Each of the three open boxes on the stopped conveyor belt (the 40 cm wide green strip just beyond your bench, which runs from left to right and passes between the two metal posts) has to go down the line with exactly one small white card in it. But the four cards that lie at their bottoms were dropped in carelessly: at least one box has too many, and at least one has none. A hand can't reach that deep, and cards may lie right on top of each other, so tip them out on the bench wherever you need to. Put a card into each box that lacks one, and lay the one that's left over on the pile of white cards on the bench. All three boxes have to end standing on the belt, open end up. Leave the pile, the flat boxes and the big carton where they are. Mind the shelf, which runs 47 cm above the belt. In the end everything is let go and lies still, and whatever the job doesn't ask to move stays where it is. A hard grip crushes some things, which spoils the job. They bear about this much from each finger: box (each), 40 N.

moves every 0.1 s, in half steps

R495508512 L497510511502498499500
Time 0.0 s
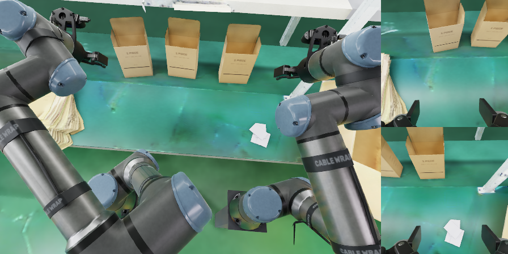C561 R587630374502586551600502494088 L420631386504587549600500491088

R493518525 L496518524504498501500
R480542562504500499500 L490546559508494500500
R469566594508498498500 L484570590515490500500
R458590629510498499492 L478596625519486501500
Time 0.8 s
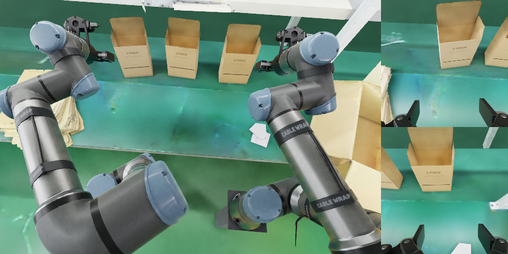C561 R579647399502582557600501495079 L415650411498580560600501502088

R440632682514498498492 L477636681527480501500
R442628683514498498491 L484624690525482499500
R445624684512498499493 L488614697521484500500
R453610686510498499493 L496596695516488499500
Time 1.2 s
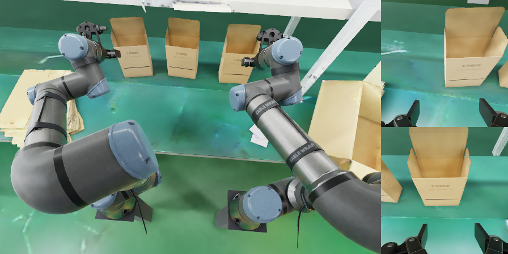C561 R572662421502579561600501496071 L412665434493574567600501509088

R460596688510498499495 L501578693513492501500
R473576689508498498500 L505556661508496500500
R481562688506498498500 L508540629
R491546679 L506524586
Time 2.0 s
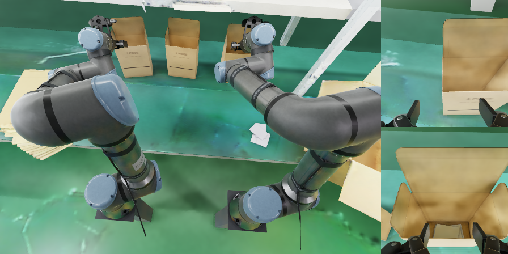C561 R568675461502577564600500497066 L412673458492571570599500512088

R502506543 L501500504
R500504523
R499502513
R499502504
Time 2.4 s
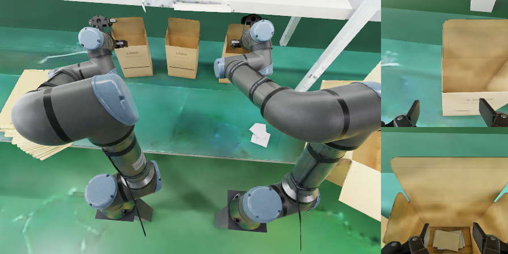C561 R568676465502577564600500497066 L412673459492570570599500512088

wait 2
R501500496
R501500496
R501500496
hold
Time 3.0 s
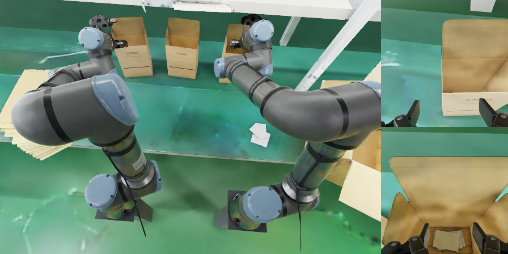C561 R568676465502577564600500497066 L412673459492570570599500512088

hold
hold
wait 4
L498502509498500501500
L499504519496500499500
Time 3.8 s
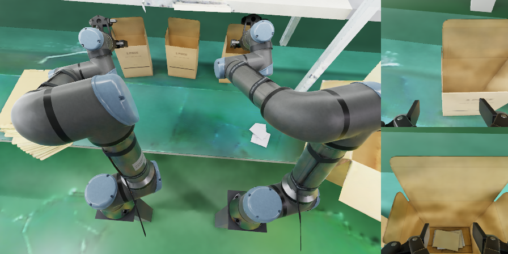C561 R568676465502577564600500497066 L412673459492571570599500512088

L497508549491498498500
L497514578487498499500
L496528588487498499500
L495542593489498499500
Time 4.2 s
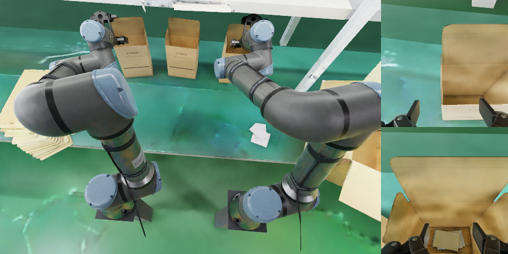C561 R568676465502577564600500497066 L412675466491573567599500512088

L497544576491500498500
L496542559
L498530538
L498520523
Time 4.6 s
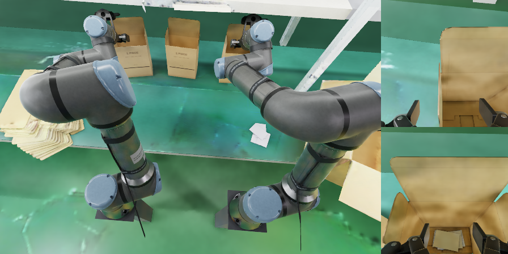C561 R568676465502577564600500497066 L411680474492575565599500512088

L499512513
L500506508
L501504504
hold
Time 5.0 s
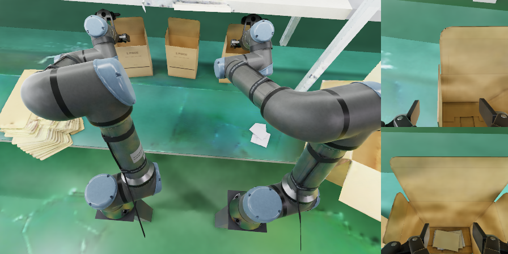C561 R568676465502577564600500497066 L411681475492576565599500512088

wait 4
R500498485 L500490494
R498496471 L501482487
R500490427 L516466454502500501500
R501482387 L529454421506500500500
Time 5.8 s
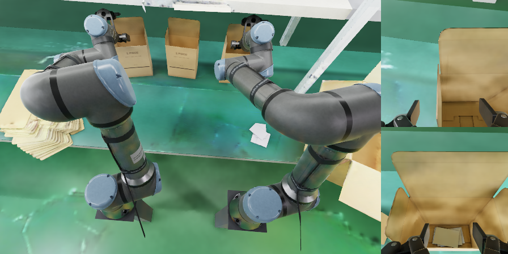C561 R568676463502577564600500497066 L412680474492576565599500512088

R527472353492504502500 L563458384511502501500
R551466329484508502500 L592462357513502502500
R584460322474514503500 L635472370513504502500
R611458320468516505500 L668482389511504501500
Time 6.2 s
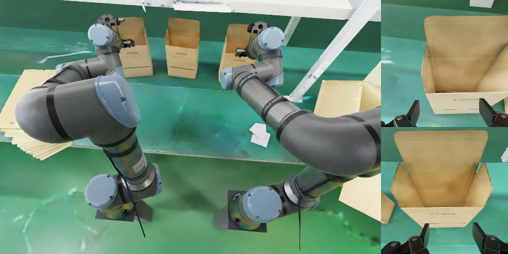C561 R573672443503580560600500494066 L422674459492573568599500512088

R630456321464520506500 L696490421507506502500
R641454324460520507500 L711494446504506501500
R645454325458522506500 L722496461502508499500
R647452325458522506500 L727498470502508499500
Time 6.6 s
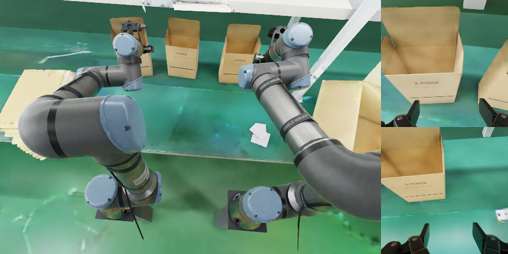C561 R587668425505588547599501487066 L443674452493571570600500509088

R640450335460520505500 L730498476502508499500
R634452343462518507500 L731498479502508499500
R609460371470516504500 L731500479500508500500
R585468399476512505500 L732500481500508500500
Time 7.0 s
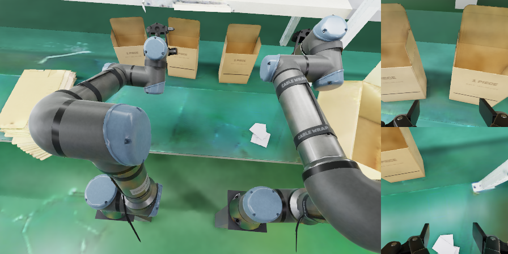C561 R605662404507595530598500478066 L474674449496571571600500506088

R554478435486508502500 L732500481500508500500
R532486460492504502500 L732500481500508500500
R517490479 L732500481500508500500
R507494490 L731500479500508500500
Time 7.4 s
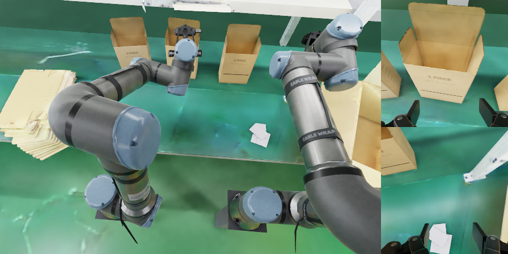C561 R610660398506597525597500476066 L502674447498571571600500502088

R505494496 L733500485500508500493
R502496499 L732500490500508500493
R502496499 L710500506500506500473
L687500519500506500473
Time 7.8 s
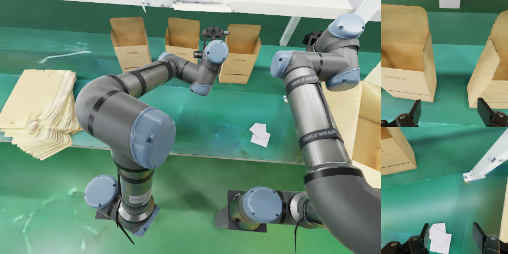C561 R611660397506597525597500476066 L529673446501571570600500499082

L650500530500504500462
L621500536500504500465
L586500532500502500468
L560502527500502500480
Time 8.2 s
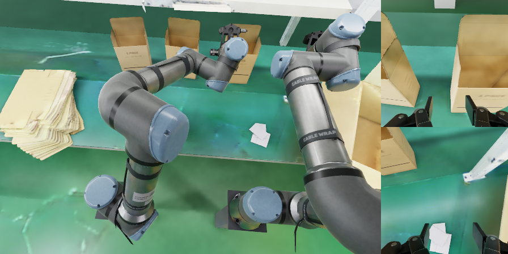C561 R611660397506597525597500476066 L545673450502571570600500498049

L537502519500502500488
L520502511500500500494
L510500507
L505500503
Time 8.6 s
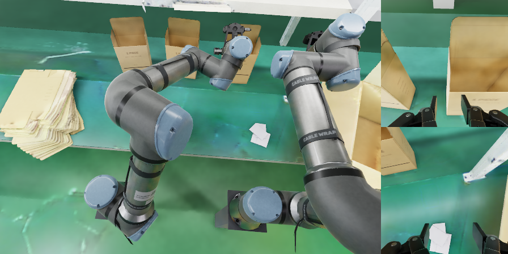C561 R611660397506597525597500476066 L548674452502571570600500497040

hold
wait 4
L499502511
L499504519
L501508548500502500500
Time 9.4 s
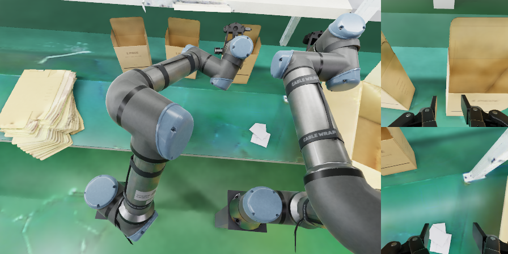C561 R611660397506596526597500476066 L549674453502571571600500497040

L501514570
L501534585500502500491
L504552593500502500491
L502558580500502500479
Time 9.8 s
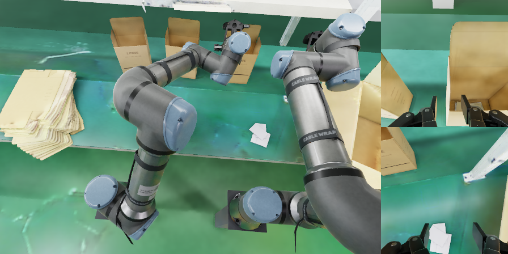C561 R611660397506596526597500476066 L549677462502571570600500497037

L501556568500502500479
L499544548500502500480
L499532534500500500484
L500518521500500500476
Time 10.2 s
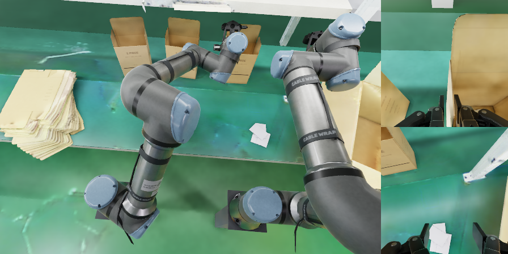C561 R611660397506596526597500476066 L549683468503571570600500496018

L499510513502500499481
L498502509502500499483
L499498504502500499485
L499498502500500500493
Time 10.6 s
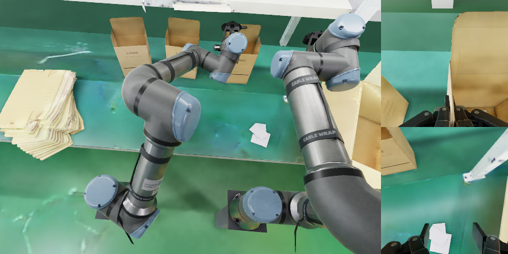C561 R611660397506596526597500476066 L549684469503571571600500496003

hold
hold
hold
hold
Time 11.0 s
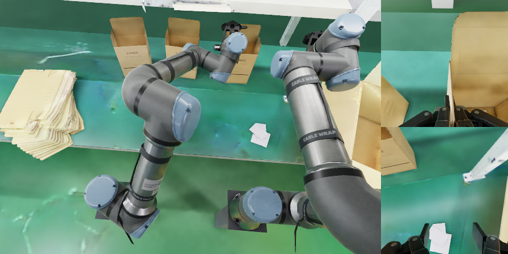C561 R611660397506596526597500476066 L549684469503571570600500496003

L497492497
L498486492
L496474457
L495462424
L493464373
L492466334
